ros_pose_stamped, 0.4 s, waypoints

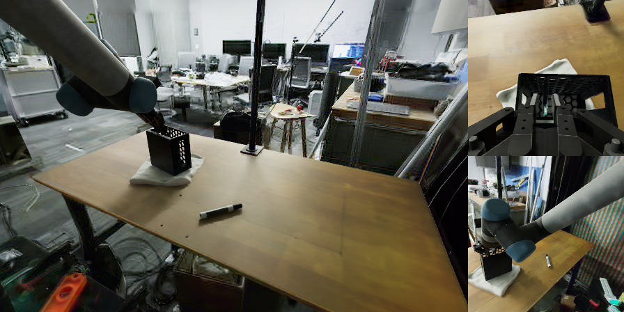R 597 199 155, 52 -9 -85, -17 -98 0, 19. Camera 52 -377 425, 79 42 -44, 47 -88 1
pose: {position: {x: 0.5975, y: 0.1994, z: 0.1549}, orientation: {x: 0.958, y: -0.083, z: 0.273, w: 0.024}}
gripper: {position: 0.0191}

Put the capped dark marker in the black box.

pose: {position: {x: 0.5537, y: 0.1500, z: 0.2016}, orientation: {x: 0.946, y: -0.124, z: 0.297, w: 0.043}}
gripper: {position: 0.0331}
